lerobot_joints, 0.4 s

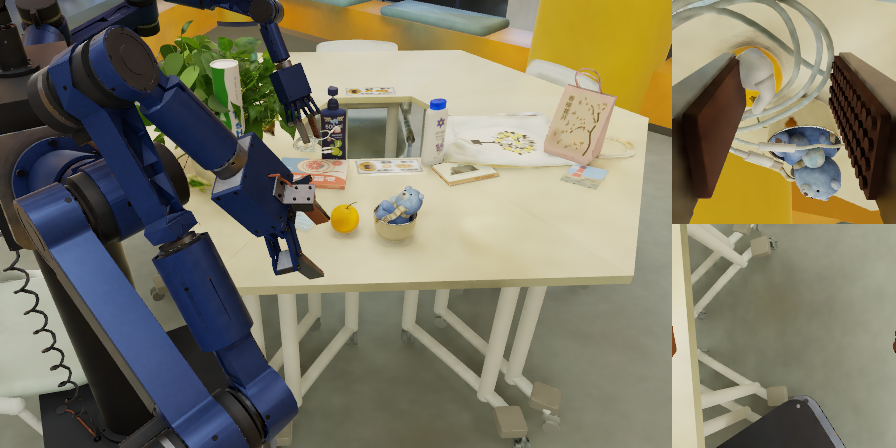R joints 98 -49 -153 -59 -145 -86, 238 -506 383, 56 -1 -83, -52 -78 -35, 75. L joints -3 44 -74 60 -57 36, 549 148 200, 16 -44 -88, 95 32 1, 32. Camera -9 -998 802, 40 72 -57, 87 -49 0
{"right_j1.pos": 98.0, "right_j2.pos": -48.9, "right_j3.pos": -152.6, "right_j4.pos": -59.2, "right_j5.pos": -145.3, "right_j6.pos": -86.1, "right_grip.pos": 100, "left_j1.pos": -3.3, "left_j2.pos": 44.2, "left_j3.pos": -73.6, "left_j4.pos": 60.1, "left_j5.pos": -57.4, "left_j6.pos": 35.6, "left_grip.pos": 43}

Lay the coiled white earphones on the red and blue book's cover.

{"right_j1.pos": 98.0, "right_j2.pos": -48.9, "right_j3.pos": -152.6, "right_j4.pos": -59.2, "right_j5.pos": -145.3, "right_j6.pos": -86.1, "right_grip.pos": 100, "left_j1.pos": 4.4, "left_j2.pos": 44.0, "left_j3.pos": -56.9, "left_j4.pos": 48.4, "left_j5.pos": -66.7, "left_j6.pos": 69.8, "left_grip.pos": 28}
